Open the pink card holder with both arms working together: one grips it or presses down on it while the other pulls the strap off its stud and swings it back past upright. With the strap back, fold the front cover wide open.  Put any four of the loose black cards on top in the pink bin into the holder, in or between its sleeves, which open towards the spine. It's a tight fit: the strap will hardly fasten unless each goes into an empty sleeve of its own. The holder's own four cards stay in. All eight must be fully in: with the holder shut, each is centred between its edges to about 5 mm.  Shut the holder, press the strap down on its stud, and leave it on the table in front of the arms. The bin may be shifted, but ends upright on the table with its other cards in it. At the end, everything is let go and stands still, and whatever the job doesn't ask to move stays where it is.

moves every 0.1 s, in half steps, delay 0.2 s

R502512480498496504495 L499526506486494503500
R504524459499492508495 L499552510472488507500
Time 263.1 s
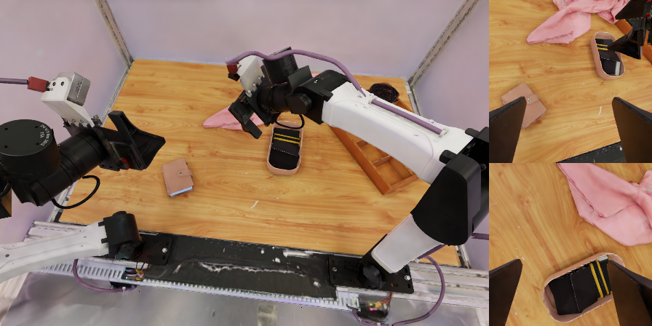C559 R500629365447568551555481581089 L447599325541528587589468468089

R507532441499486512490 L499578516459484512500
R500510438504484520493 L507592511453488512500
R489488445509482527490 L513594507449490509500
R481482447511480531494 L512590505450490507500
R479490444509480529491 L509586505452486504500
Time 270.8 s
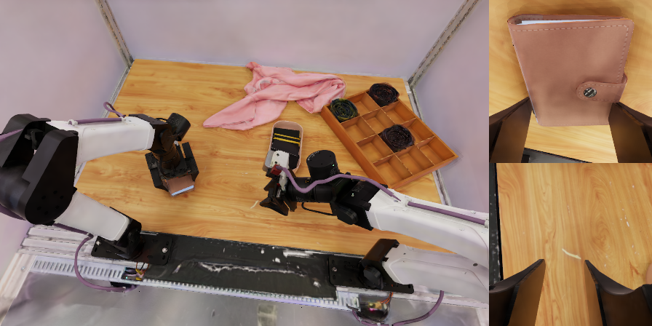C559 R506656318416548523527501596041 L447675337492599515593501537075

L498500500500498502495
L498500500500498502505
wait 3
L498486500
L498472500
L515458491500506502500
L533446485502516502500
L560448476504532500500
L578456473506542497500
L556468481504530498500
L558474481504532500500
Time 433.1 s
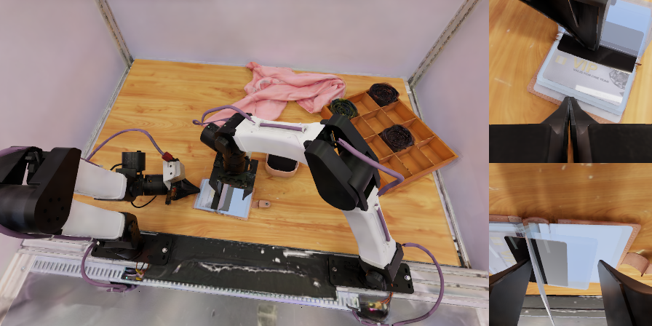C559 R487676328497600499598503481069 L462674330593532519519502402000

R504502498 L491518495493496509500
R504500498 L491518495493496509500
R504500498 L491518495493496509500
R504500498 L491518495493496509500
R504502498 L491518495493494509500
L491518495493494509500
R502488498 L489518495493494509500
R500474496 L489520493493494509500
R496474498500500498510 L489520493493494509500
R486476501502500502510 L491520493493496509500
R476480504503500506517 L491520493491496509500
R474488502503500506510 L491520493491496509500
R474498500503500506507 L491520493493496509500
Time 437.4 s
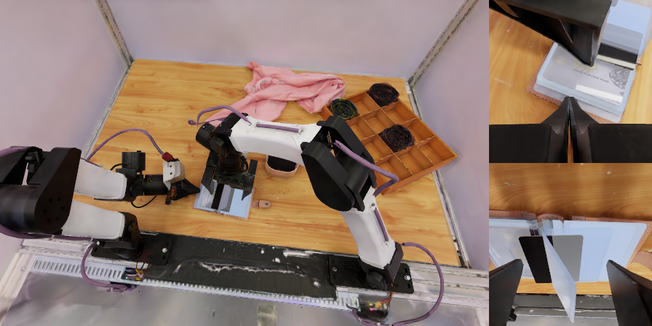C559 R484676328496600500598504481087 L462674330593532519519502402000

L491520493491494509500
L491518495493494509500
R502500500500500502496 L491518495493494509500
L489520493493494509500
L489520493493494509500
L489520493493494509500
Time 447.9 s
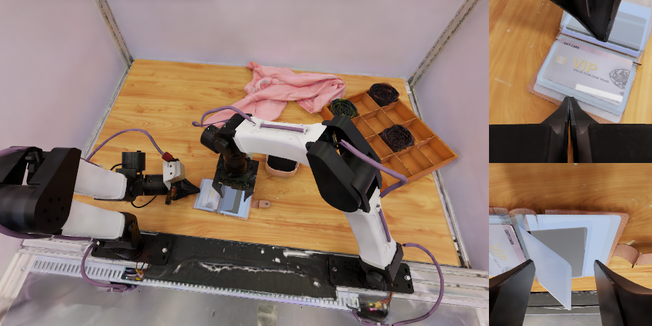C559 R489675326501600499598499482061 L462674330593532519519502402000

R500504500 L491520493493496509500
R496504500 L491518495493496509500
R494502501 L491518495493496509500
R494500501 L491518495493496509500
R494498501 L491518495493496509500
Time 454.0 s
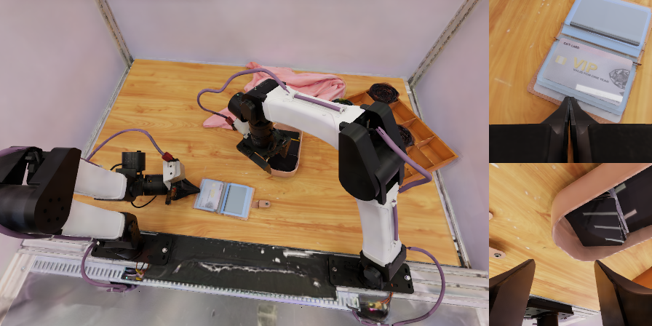C559 R519663347513599510563484576062 L462674330593532519519502402000

R511500529513456507500 L491518495493494509500
R506494524511468507500 L489520493491494509500
R502494522511472509500 L489520493491494509500
R496494520511476509500 L489520493491494509500
R497498516511476509500 L491520493493496509500
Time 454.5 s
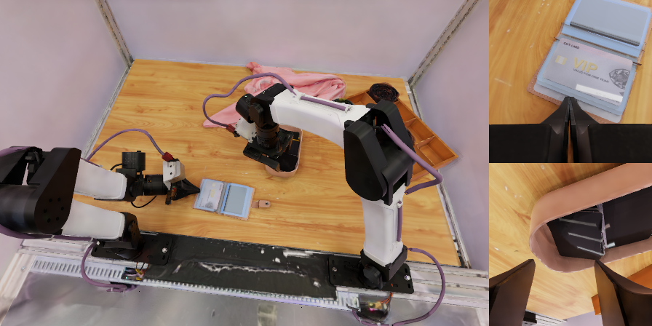C559 R522665351511599513546483587062 L462674330593532519519502402000

R499498516511476507500 L491518495493496509500
R499498516511476507500 L491518495493496509500
R501500516511476507500 L491518495493494509500
R499500514509482507500 L491518495493494509500
R497494510509488507500 L489518495493494509500
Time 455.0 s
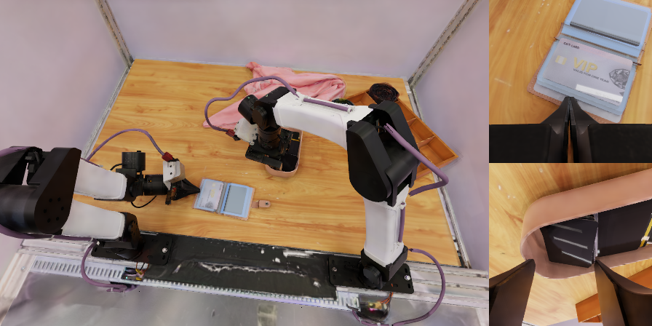C559 R523667353509598515535482592062 L462674330593532519519502402000

R491486511509492509500 L489520493491494509500
R489484509509496509500 L489520493491494509500
R491484507507496509500 L491518493493496509500
R490484505507496509500 L491518495493496509500
R492486505507498507500 L491518495493496509500
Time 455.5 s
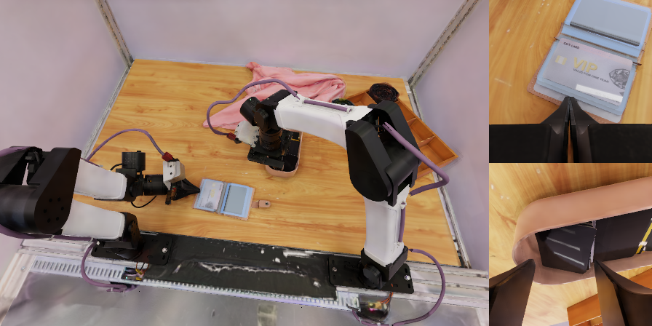C559 R523668354508598516531482593062 L462674330593532519519502402000

R494490503505498508500 L491518495493494509500
R494498501 L491518495493494509500
R496504498 L491518495493494509500
R498506498 L489520493491494509500
R498504498 L489520493493494509500
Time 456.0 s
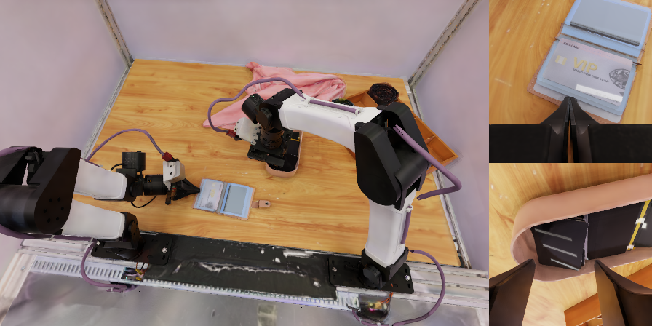C559 R523666355505598521531479593062 L462674330593532519519502402000

R500504498 L489520493493494509500
R500504498 L491520493493496509500
R502504498 L491520493491496509500
L491520493491496509500
L491520493491496509500
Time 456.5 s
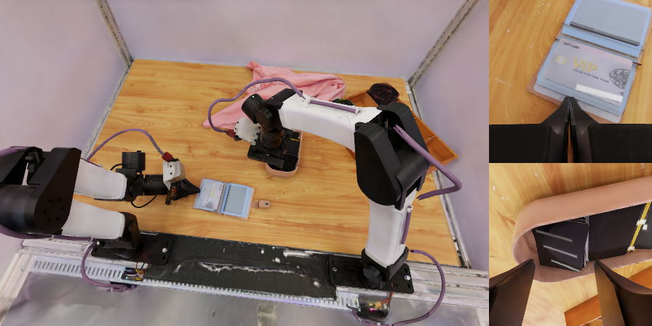C559 R523666354504598520531480593062 L462674330593532519519502402000

L491518495493494509500
L491518495493494509500
L489518495493494509500
L489520493493494509500
R502510500500504500500 L489520493493494509500
R502518502500506500500 L491520493491496509500
R502522502500508500500 L491520493491496509500
R502524504500510502500 L491520493491496509500
R500524504500510502500 L491518495493494509500
R500526502500510502500 L491518495493494509500
R498526500500508500500 L491518495493494509500
R496526500498506500500 L489520493491494509500
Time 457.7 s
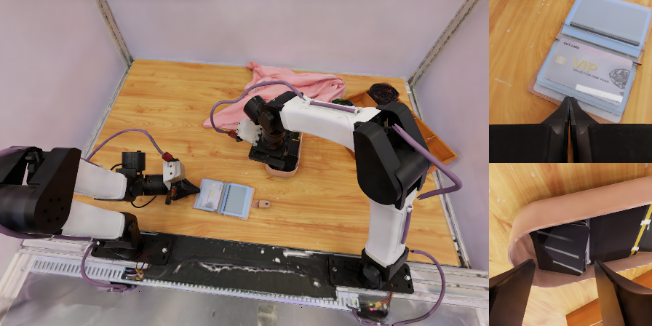C559 R524668355504598521533479592062 L462674330593532519519502402000

R498526498498506500500 L489520493491494509500
R498522498498506500500 L489520493493494509500
R498518498498506500500 L491518493493496509500
R498514500498506500500 L491518493493496509500
R498514500498506500500 L491520493491496509500
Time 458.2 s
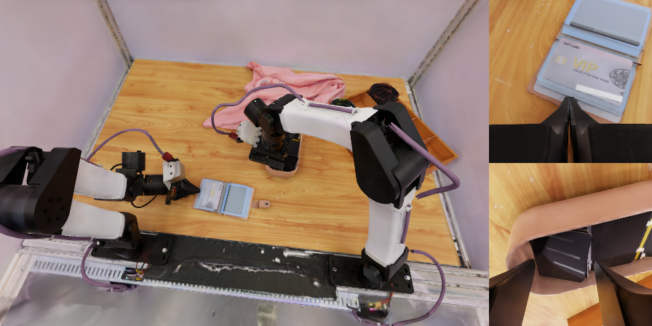C559 R524671355504598521533479592062 L462674330593532519519502402000

R498514498498506500500 L491518495493496509500
R498514498498506500500 L491518495493496509500
R498510498 L491518495493496509500
R498506500 L491518495493494509500
L489518495493494509500
L489518495493494509500
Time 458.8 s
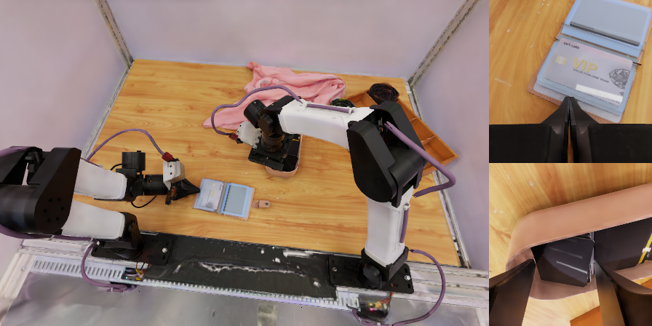C559 R523672355504598520535480592062 L462674330593532519519502402000

L489520493493494509500
R498498500500500500494 L491518493493496509500
R498498500500500500494 L491518493493496509500
R498498500500500500495 L491520493491496509500
L491518495493496509500
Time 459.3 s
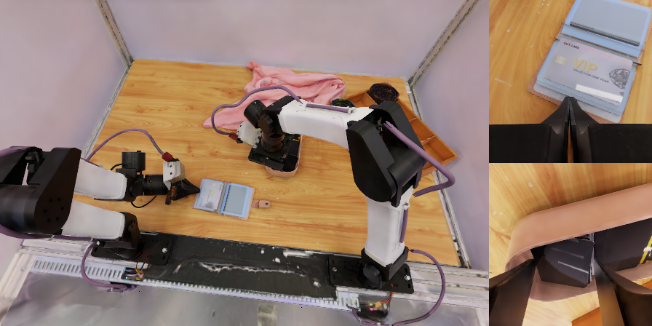C559 R523673355504598520536480591058 L462674330593532519519502402000

R498496500 L491518495493496509500
R498496502 L491518495493494509500
R500496502502498500490 L491518495493494509500
R500496502502498500490 L489518495493494509500
R500496502502498500493 L489520493493494509500
R500496502500498500494 L489520493493494509500
R500496502500500500494 L491520493493496509500
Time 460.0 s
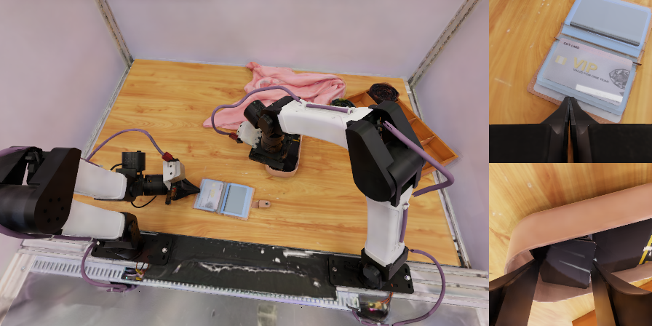C559 R524673355504598520536480591053 L462674330593532519519502402000

R500496500500498500494 L491520493491496509500
R498496500500498500504 L491520493491496509500
L491520493491496509500
L491518495493496509500
L491518495493494509500
L491518495493494509500
L489518495493494509500
L489520493493494509500
L489520493493494509500
R502492500 L491520493493496509500
R500484500 L491520493491496509500
R500458500 L491520493491496509500
R500436500 L491520493491496509500
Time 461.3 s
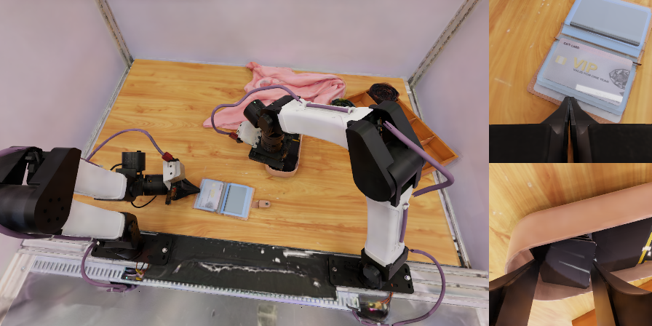C559 R523672355505598519536480591053 L462674330593532519519502402000

R502442500 L491518495493496509500
R504458498 L491518495493494509500
R505474493 L489518495493494509500
R505484493 L489518495493494509500
R502486498 L489520493493494509500
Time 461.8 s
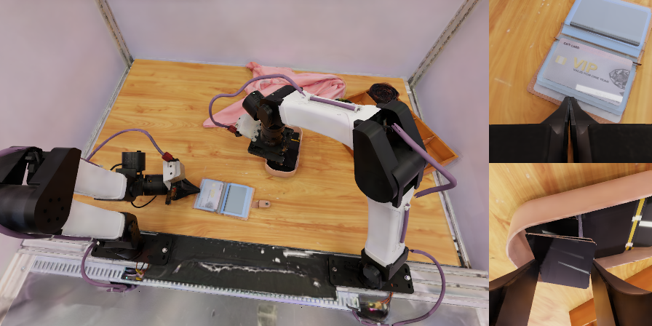C559 R523666355505598519536481591053 L462674330593532519519502402000

R502486500 L491520493493496509500
R500486500 L491518493493496509500
R500488500 L491520493491496509500
R500494500 L491520493493496509500
L491518495493496509500
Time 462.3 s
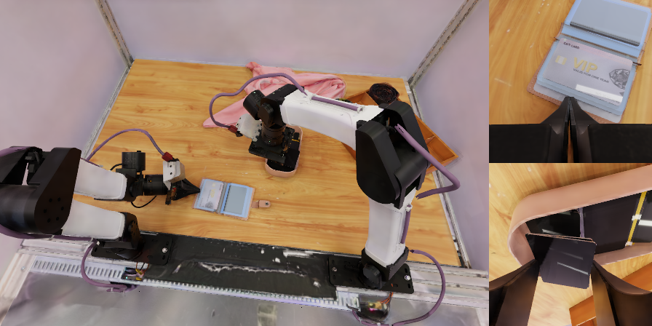C559 R523664355504598520536480591053 L462674330593532519519502402000

R502506498 L491518495493496509500
R500506498 L491518495493496509500
R500506498 L489518495493494509500
R502506498 L489518495493494509500
R502506498 L491518495493496509500
R502506498 L491518495493496509500
R502506498 L491518495493496509500
R502506498 L491518495493496509500
R502506498 L491518495493496509500
R502506498 L491518495493494509500
R502506498 L489518495493494509500
R502506498 L489518495493494509500
R500506498 L489520493493494509500
R502506498 L491518493493496509500
R502506500 L491518493493496509500
R502518500 L491520493493496509500
R500526500 L491518495493496509500
R498528502 L491518495493496509500
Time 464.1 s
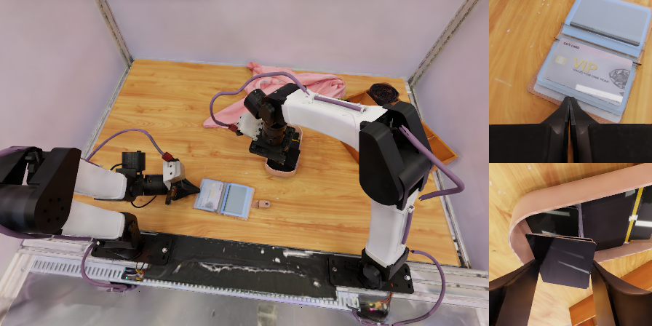C559 R524664355504598520536480591053 L462674330593532519519502402000

R495528507 L491518495493496509500
R491526509 L491518495493494509500
R493526509 L489518495493494509500
R493528509 L489518495493494509500
R495530509 L489520493493494509500
